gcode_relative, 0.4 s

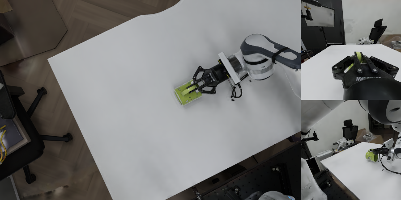R 586 59 111, 0 100 -7, 100 0 -4, 18. Camera 526 274 1249, 9 -4 -100, -48 -88 0

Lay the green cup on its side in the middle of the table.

G91 G1 X-3.9 Y2.0 Z0.4 A-2.2 B0.0 C0.0 S38.2
